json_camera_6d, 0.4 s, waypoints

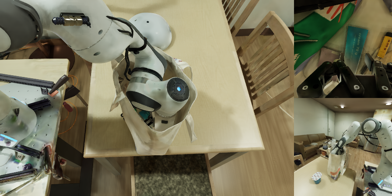R 25 90 889, -18 33 93, 72 -60 35, 49. Camera 876, 0 -45 -89
{"arm": {"position": [0.025, 0.090, 0.889], "rotation": [-0.667, -0.733, 0.130, 0.723, -0.595, 0.350], "gripper": 0.049}}

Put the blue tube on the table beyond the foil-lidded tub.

{"arm": {"position": [0.024, 0.102, 0.911], "rotation": [-0.646, -0.749, 0.150, 0.752, -0.590, 0.294], "gripper": 0.049}}
